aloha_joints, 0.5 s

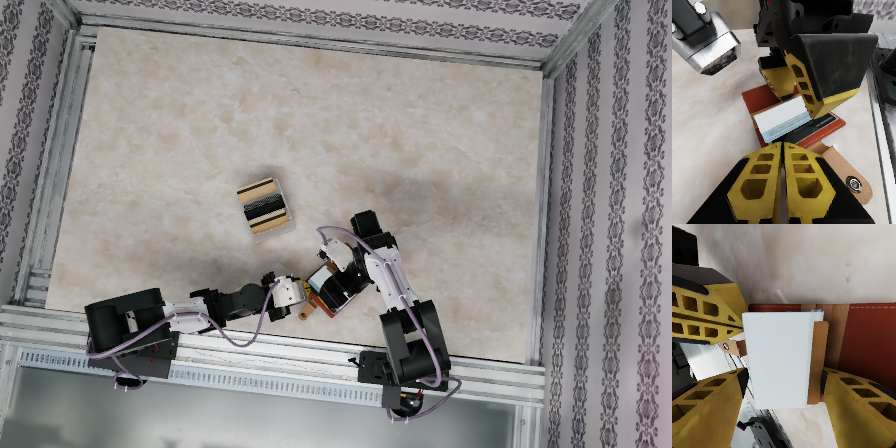R joints 22 94 47 -52 -34 -29, 161 -137 35, -34 45 -83, 65 -52 -55, 68. L joints -65 103 25 48 0 0, 153 -66 39, 34 -81 -48, -92 -38 -1, 0. Camera 55 -150 1451, 18 2 -98, 11 -99 0
[-1.139, 1.789, 0.444, 0.846, 0.002, -0.001, 0.00, 0.379, 1.644, 0.818, -0.903, -0.587, -0.508, 0.74]

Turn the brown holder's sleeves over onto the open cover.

[-1.139, 1.789, 0.439, 0.844, 0.005, -0.001, 0.00, 0.376, 1.647, 0.829, -0.885, -0.566, -0.512, 0.71]
